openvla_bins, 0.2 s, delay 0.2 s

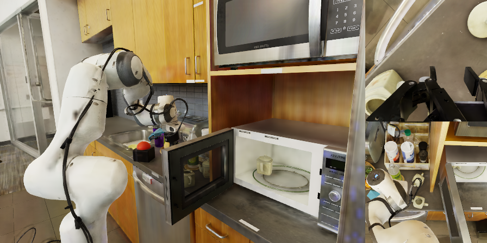R -33 207 1190, 16 97 17, 15 -19 97, 43. Camera 504, -4 -98 -19

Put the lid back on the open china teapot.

118 126 141 131 134 142 128
